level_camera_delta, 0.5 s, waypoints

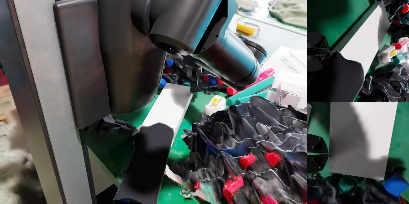R 173 672 1052, 8 98 20, 19 -21 96, 0. L -66 695 826, 75 55 36, 43 -1 -90, 1. Camera 716, 0 57 82, 100 0 0

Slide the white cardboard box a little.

R495501503499499501500 L506496508500500499499
